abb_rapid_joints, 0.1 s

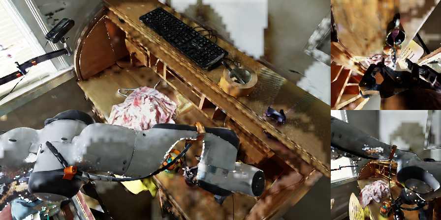R joints -38 44 -3 -73 27 89 -144, 547 -312 161, -6 59 -80, -99 -11 -1, 75. Camera 293 -465 978, 35 44 -83, 79 -62 0
MoveAbsJ [-38.2,43.7,-2.5,-73.2,26.8,88.8,-144.1], vmax, fine, tool0;
g_MoveTo 75.3;

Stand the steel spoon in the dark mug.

MoveAbsJ [-39.6,45.6,-2.8,-65.2,26.5,82.3,-142.5], vmax, fine, tool0;
g_MoveTo 88.0;
